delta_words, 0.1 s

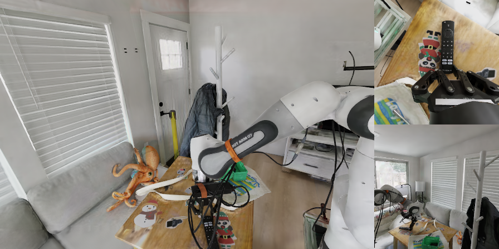R 46 601 465, 3 94 -33, -99 0 -11, 37. Camera 619, -2 36 93, 100 6 0

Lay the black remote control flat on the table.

R left 1 up 16 away 4 tipnear 1 tipright 1 open 17
